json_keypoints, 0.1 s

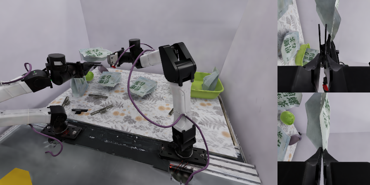R 368 139 302, 12 99 -6, 9 5 99, 0. L 229 212 287, 99 2 -12, 12 3 99, 11. Camera -365 -186 576, 80 17 -57, 20 -98 -1
{"right": {"points": [353.6, 19.9, 309.2, 366.7, 138.3, 291.5, 368.6, 139.3, 311.7]}, "left": {"points": [109.6, 209.4, 301.0, 230.5, 212.1, 302.3, 227.0, 211.3, 271.8]}}

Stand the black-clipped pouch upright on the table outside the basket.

{"right": {"points": [353.0, 19.0, 310.9, 366.8, 137.4, 293.5, 368.7, 138.4, 313.4]}, "left": {"points": [126.6, 211.2, 302.2, 247.0, 214.1, 301.3, 245.2, 212.9, 281.4]}}
